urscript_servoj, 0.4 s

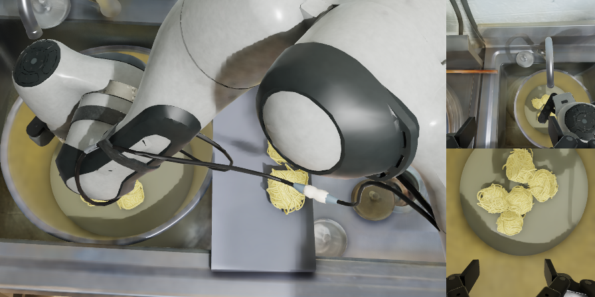R joints 33 46 24 -107 -32 136 21, 333 161 -58, -2 -17 -98, 83 -56 8, 83. L joints 3 -63 6 -161 3 124 8, 350 355 385, 46 0 -89, -3 -100 -2, 90. Camera -39 -14 950, 38 1 -92, 3 -100 0
servoj([0.5694, 0.8006, 0.4112, -1.8745, -0.5570, 2.3756, 0.3718]) # right
rq_move(19) # right
servoj([0.0492, -1.1014, 0.1104, -2.8018, 0.0604, 2.1725, 0.1339]) # left
rq_move(0) # left

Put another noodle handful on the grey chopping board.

servoj([0.6027, 0.9609, 0.3854, -1.7321, -0.5611, 2.3957, 0.3563]) # right
rq_move(18) # right
